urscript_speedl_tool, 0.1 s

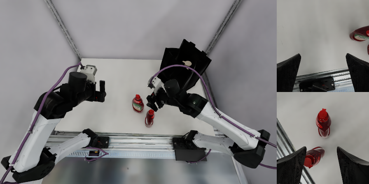R 67 603 310, -68 57 46, 57 3 82, 62. L -219 533 322, 14 63 76, 98 1 -19, 86. Camera 855, 0 86 52, 100 0 0

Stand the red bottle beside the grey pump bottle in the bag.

speedl(in_tool([-0.017, -0.019, 0.008, 0.04, 0.02, -0.01]), a=5) # right
rq_move(72) # right
speedl(in_tool([0.000, 0.000, 0.000, 0.00, 0.00, 0.00]), a=5) # left
rq_move(0) # left
